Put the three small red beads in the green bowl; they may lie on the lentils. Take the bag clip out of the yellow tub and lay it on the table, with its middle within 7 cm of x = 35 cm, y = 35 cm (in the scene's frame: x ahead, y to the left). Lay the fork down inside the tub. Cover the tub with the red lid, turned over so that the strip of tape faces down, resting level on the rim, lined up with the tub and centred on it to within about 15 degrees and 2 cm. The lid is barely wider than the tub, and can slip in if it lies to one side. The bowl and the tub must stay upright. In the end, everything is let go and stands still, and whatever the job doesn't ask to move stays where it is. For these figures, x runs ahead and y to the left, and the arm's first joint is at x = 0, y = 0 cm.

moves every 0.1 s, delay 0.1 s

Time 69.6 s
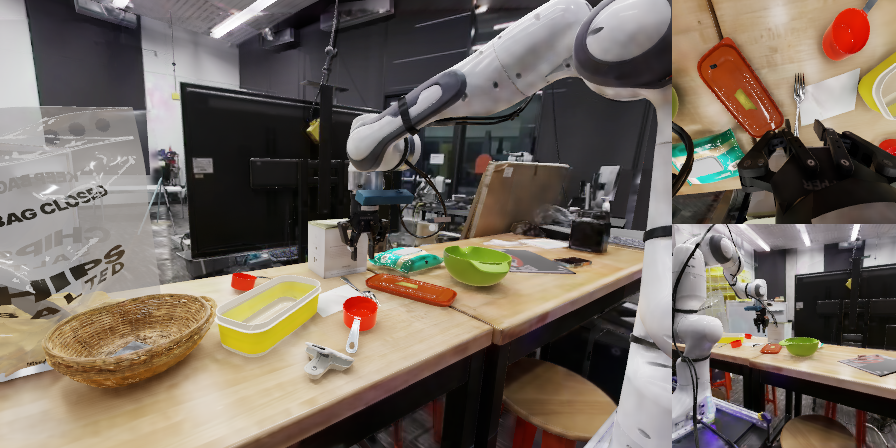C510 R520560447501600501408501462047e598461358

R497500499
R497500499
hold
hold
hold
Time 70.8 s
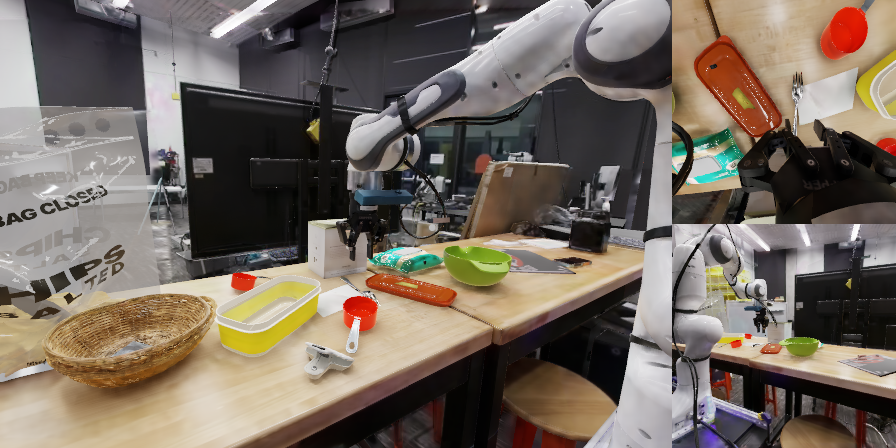C510 R519560446500600501408500462047e597461358

R501530497500500500485
R501536497499500500488
R501538496499500499495
R501533496
R500527497
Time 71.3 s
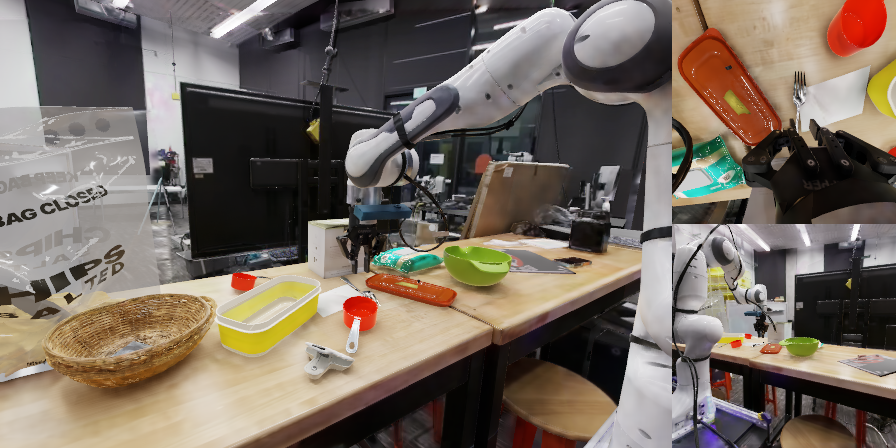C510 R519570446500600501408500462031e595462360

R500521497
R501516497
R501513497
R501511497
R500510497
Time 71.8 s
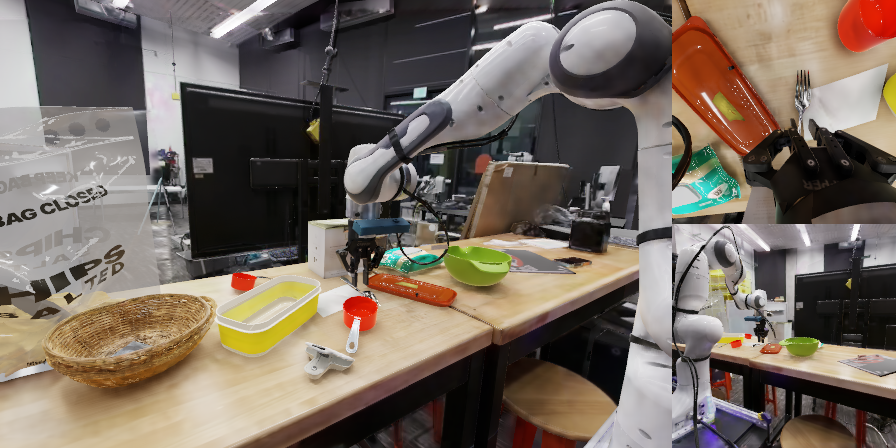C510 R519577446501600501408501462029e593464362

R500508497
R500508497
R500509497
R500507497
R500505497
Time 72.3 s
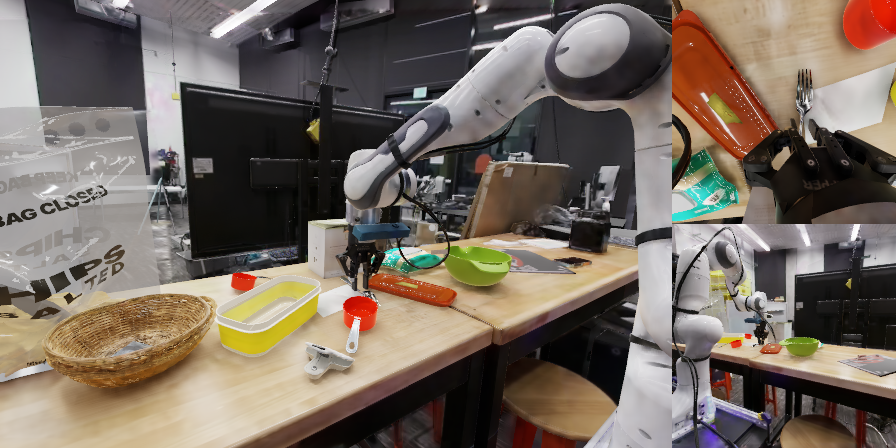C510 R519580446501600501408501462029e592464363

R500503497
R500501497
R500500497
R500500497
R500500498
R500499498
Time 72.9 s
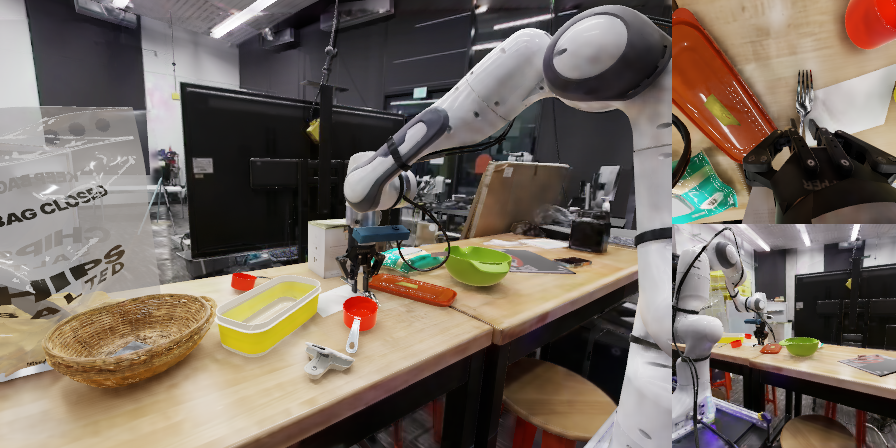C510 R519581446501600500408501462029e592464363

hold
hold
R501498500
R502498500
R502498500
R502498500
R501499500
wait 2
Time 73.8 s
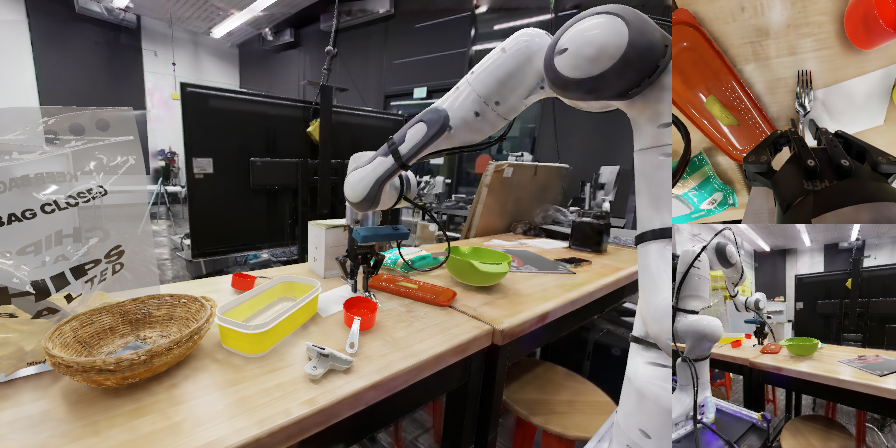C510 R519581445500600501408501462029e592464363

R501500499500500500470
R501500499500500500470
R500500500500500500474
R500500500500500500484
R500500500500500500489
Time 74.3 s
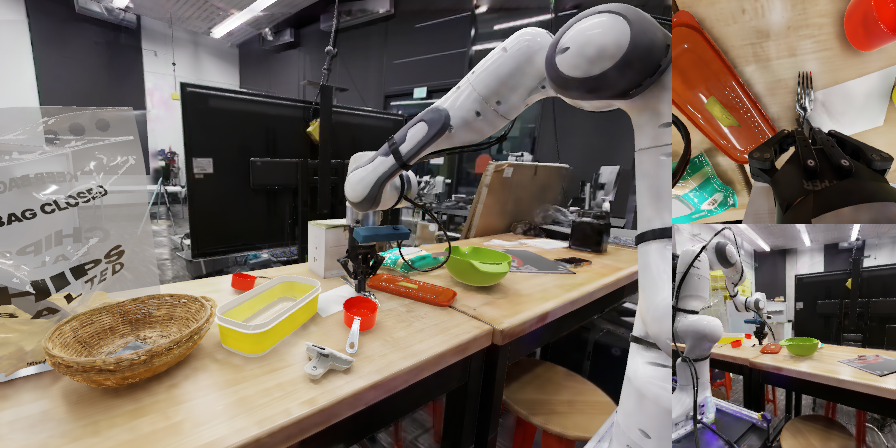C510 R520581445501600500408501462011e592464363

R500500500500500500489
R500500501500500500489
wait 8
R499492500
R499484499
R498471491
R498460483
R499452475
R500448471
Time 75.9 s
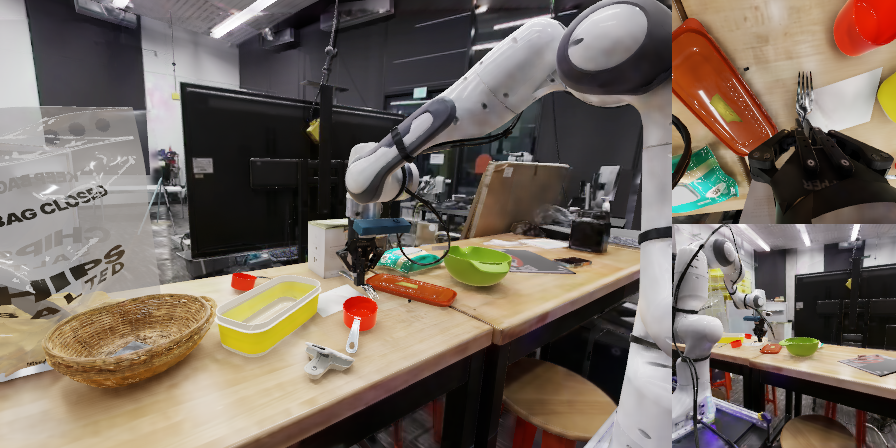C510 R518574444499600502408500461011e595463360

R502462477
R503477485499502498490
R504492492499502498490
R504500495499503497490
R504503495498503497490
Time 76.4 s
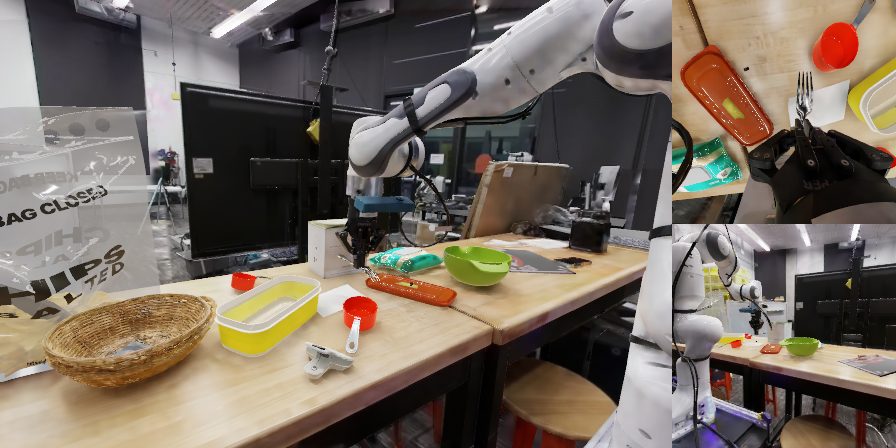C510 R517562438498600502409499460011e600460354

R504502496499502497490
R502501497499502498490
hold
hold
R501499502
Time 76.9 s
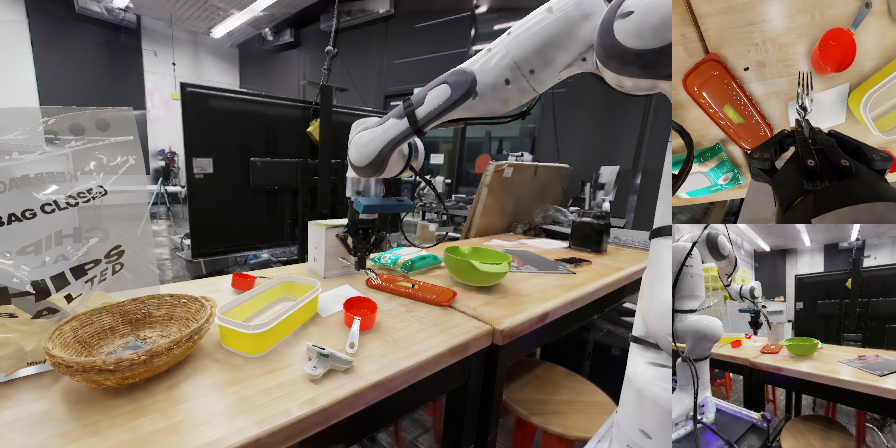C510 R518563437499600500408499462011e600460354

R501499503
R501499503
R500499503
R500499502
hold
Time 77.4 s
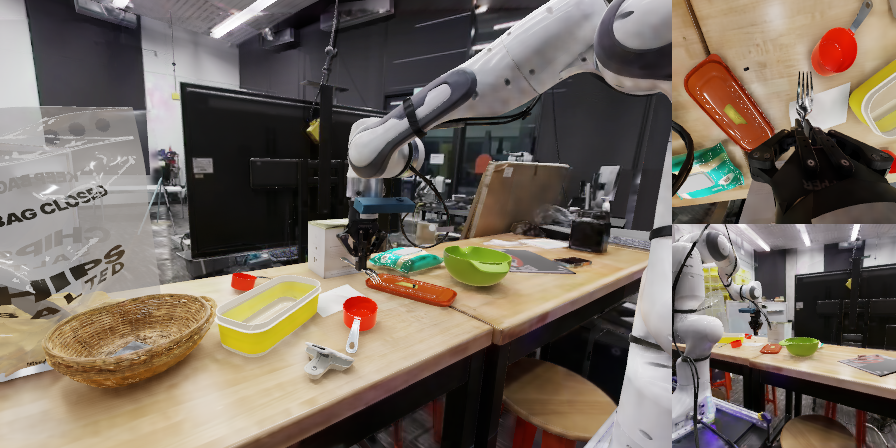C510 R519563437500600500407500462011e600460354

hold
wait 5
R492495494500503500490
R485490487500507500490
R475490477500512500490
R468492470500516500490
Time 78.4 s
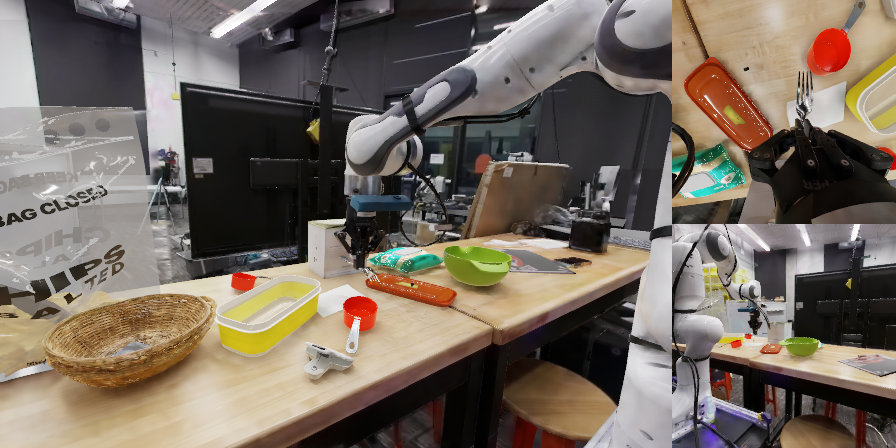C510 R516562435500600501406500466011e599460354

R470495471500515500490
R470498470500515499490
R469500471500517499490
R470501474500516500490
R468502472500517500490
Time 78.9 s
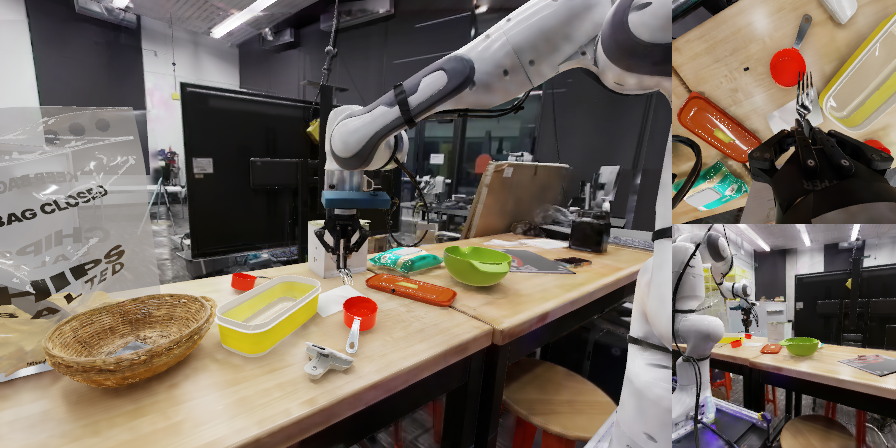C510 R505559424500600501401500486011e597460352

R466502471500517500490
R468502473500516500490
R467502472499517500490
R466501471499518500490
R468501474499516500490
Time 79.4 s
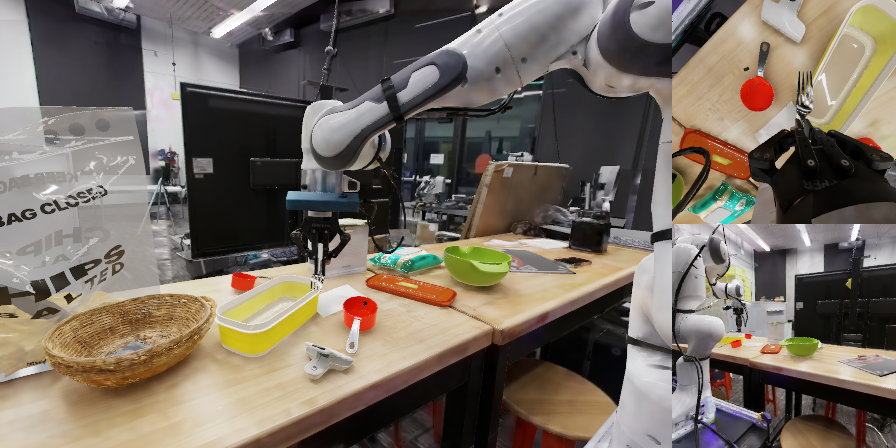C510 R494559413500600501400500508011e593461352

R466501472500517500490
R466502472500517499490
R468502473499516499490
R476502481499511500490
R479502485499509500490
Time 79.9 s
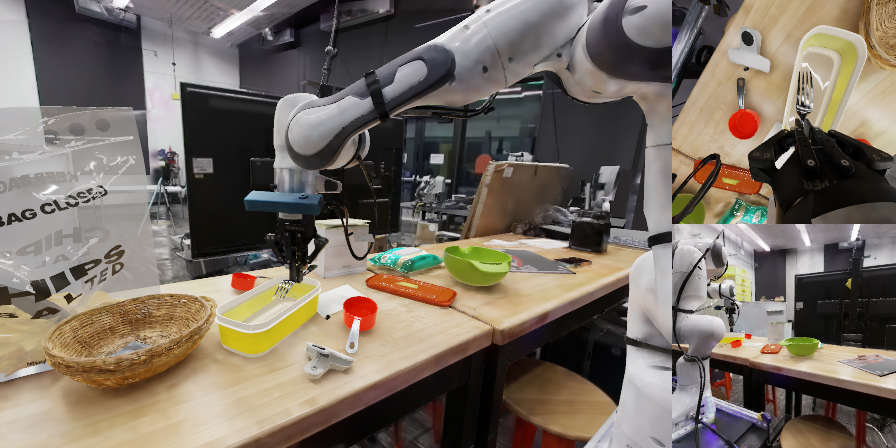C510 R483559402501600501404500528011e588463352

R482501488499508500490
R483501488499508500490
R484501487499507500490
R486501488499506500490
R488502490499505500490
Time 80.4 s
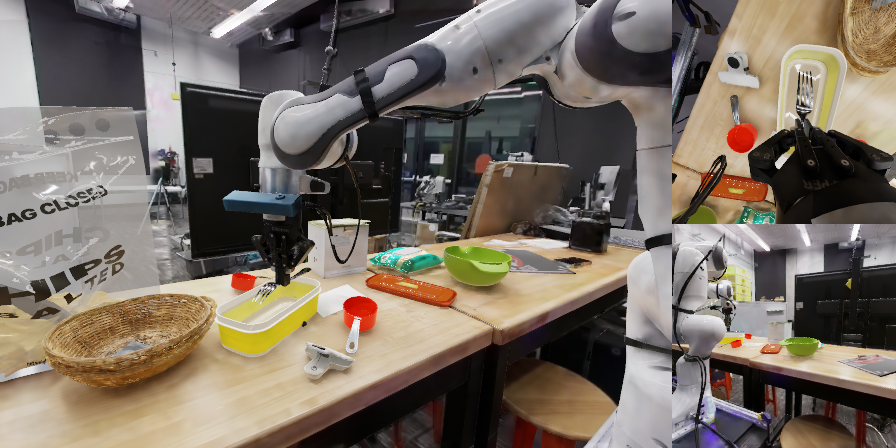C510 R477559398501600501408500538011e585464353

R489502491499504500490
R490502491499504500490
R490501491499504500490
R491501492500503500490
R493501494
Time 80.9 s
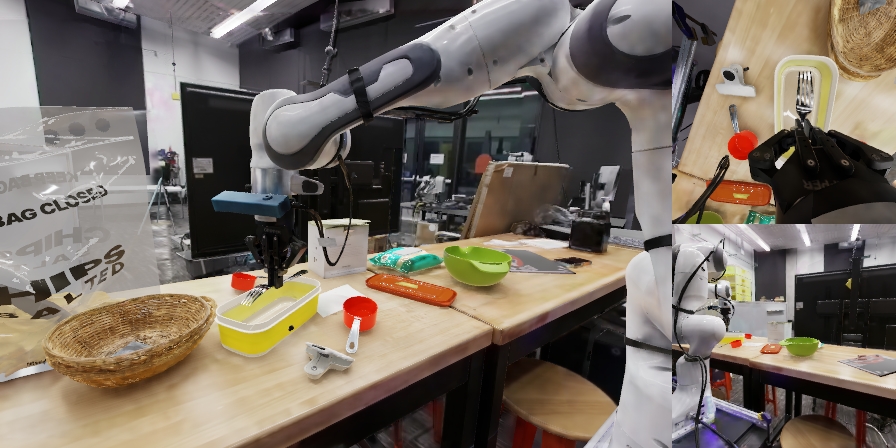C510 R474559395501600501410500543011e583465353

R495501496
R496501497
R497501497
R497501497
R498501498
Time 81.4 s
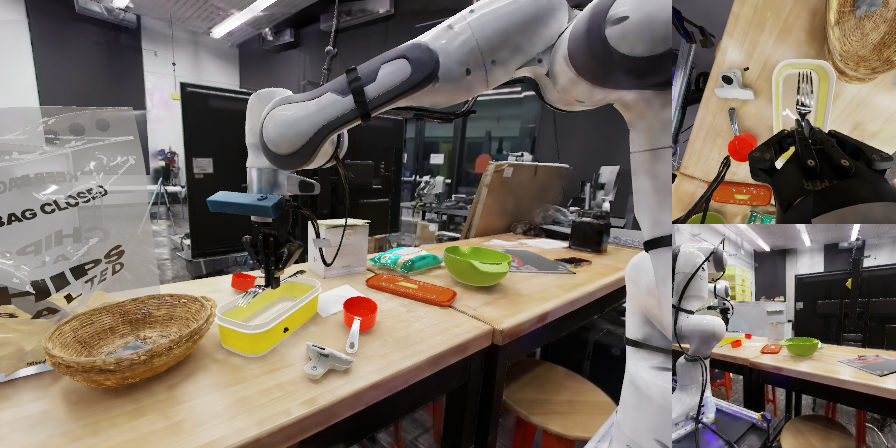C510 R473559394501600501410500544011e583465353

hold
hold
hold
hold
hold
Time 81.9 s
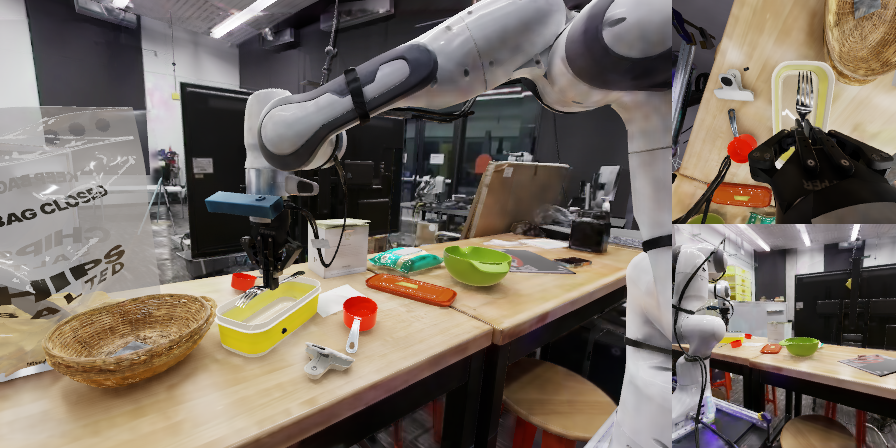C510 R473559394501600501410500545011e582466354

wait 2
R501514500
R501527501
R500526501
R499531501
R498529502
R499528501
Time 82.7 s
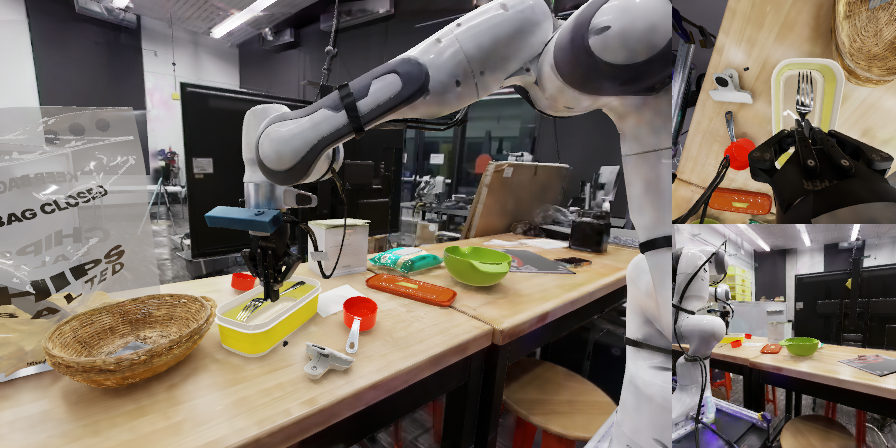C510 R473566394503600499410503544011e580467355

R499522501
R500519501
R500516502
R500514502
R500514502
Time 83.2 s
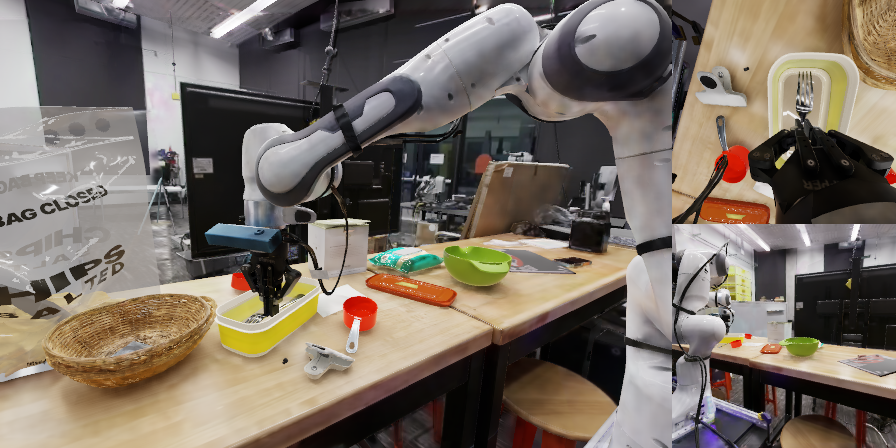C510 R473574394503600499410503544011e578468356

R500513501
R500511501
R500511501
R499511501
R499509501
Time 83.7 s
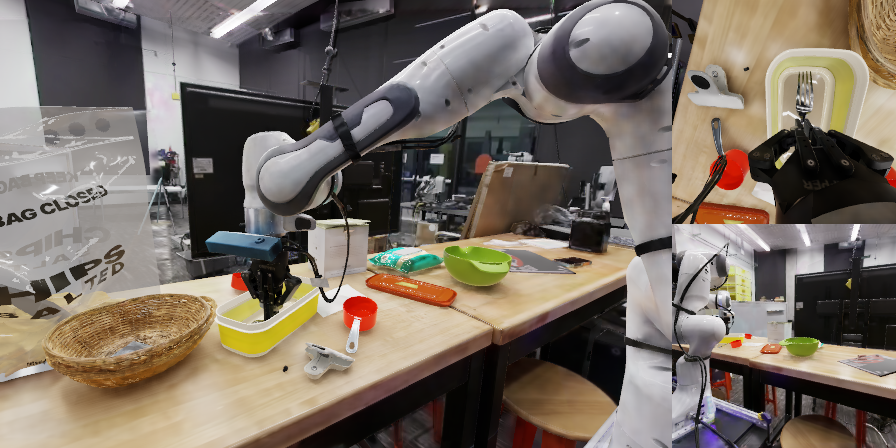C510 R473577394503600499410503544011e577469356

R500507501
R500505501
R500504501
R500503501501500503514
R500503501501500503508
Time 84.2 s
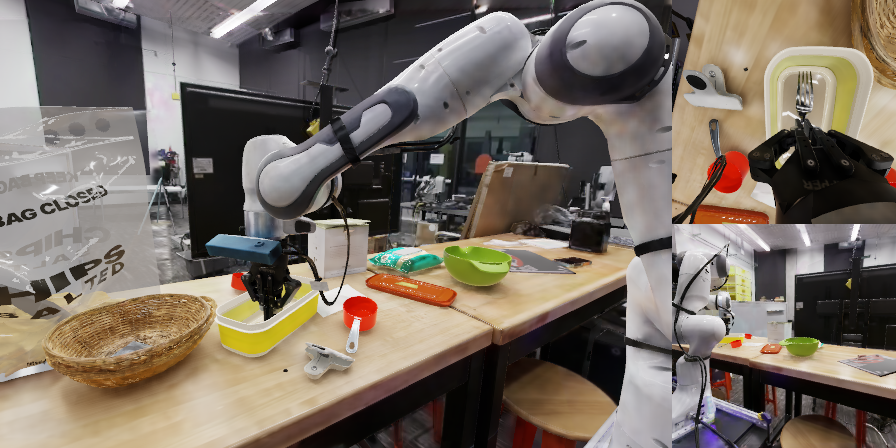C510 R473578394503600499410503544011e576469357

R501503501501500502508
R502501500
R503499500
R503498500
R503497500
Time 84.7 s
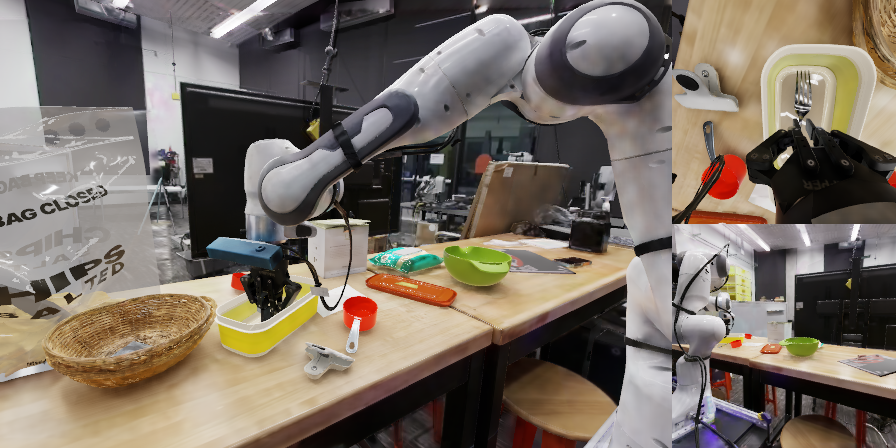C510 R472580394501600500410501544019e577469357

R502497500
R501498500
hold
hold
hold
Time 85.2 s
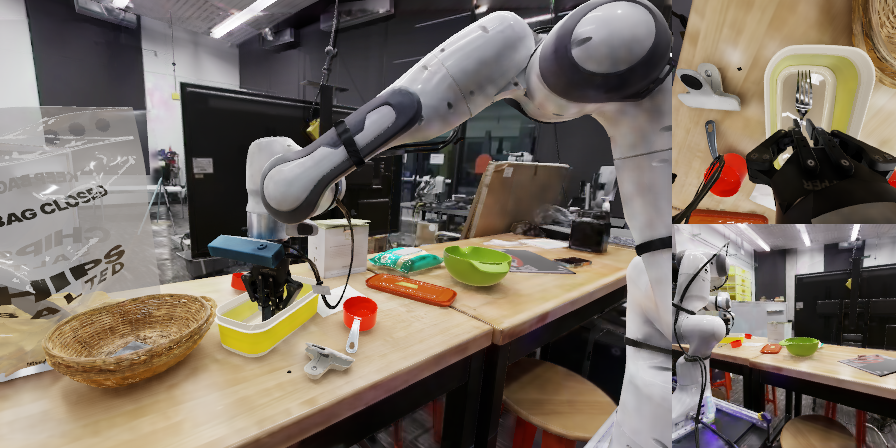C510 R473579394500600500410500544019e578468356

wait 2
R500481501
R501461501
R510449507501501499505
R520443512501501498505
R531456519501501497512
R538471523501501496508
